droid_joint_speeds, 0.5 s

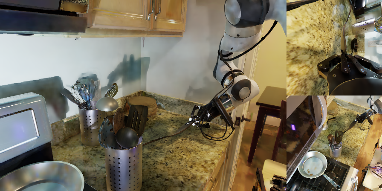R joints -6 31 -44 -132 92 105 -45, 463 -254 76, 67 48 -56, 60 9 79, 5. Camera 139 553 487, 57 -76 -31, -80 -60 2

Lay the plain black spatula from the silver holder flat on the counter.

[-0.05, 0.10, 0.05, 0.04, 0.05, -0.03, -0.04, 1.00]
